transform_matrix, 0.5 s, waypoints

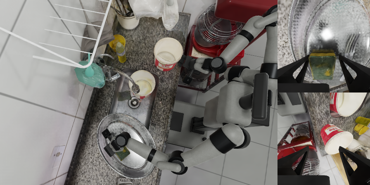R 236 -209 229, 29 -25 -92, 94 -10 32, 89. L 537 321 50, 3 -4 -100, -62 -79 1, 89. Camera 401 246 1197, 7 -24 -97, -97 -22 -1
right matrix: 0.173 0.941 0.290 0.236 0.963 -0.100 -0.249 -0.209 -0.206 0.323 -0.924 0.229; gripper: 0.089
left matrix: 0.786 -0.618 0.030 0.537 -0.616 -0.786 -0.042 0.321 0.050 0.014 -0.999 0.050; gripper: 0.089

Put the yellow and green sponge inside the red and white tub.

right gripper: 0.090
left matrix: 0.782 -0.622 0.040 0.539 -0.621 -0.783 -0.033 0.323 0.052 0.001 -0.999 0.048; gripper: 0.060
